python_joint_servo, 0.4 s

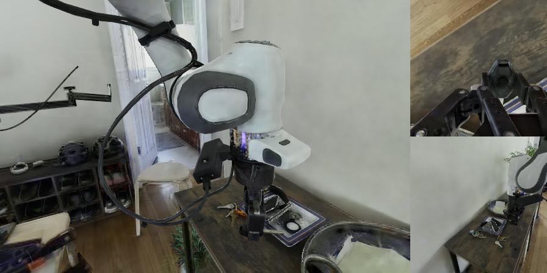R joints -4 19 -3 -133 3 153 22, 516 -69 56, 0 1 -100, 53 85 1, 35. Camera 287 -367 376, 39 87 -31, 90 -43 -5
arm.servo_j([-0.074, 0.325, -0.061, -2.325, 0.044, 2.674, 0.380])
arm.gripper.move(0.035)

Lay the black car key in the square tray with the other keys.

arm.servo_j([-0.122, 0.311, -0.020, -2.193, 0.005, 2.522, 0.034])
arm.gripper.move(0.000)
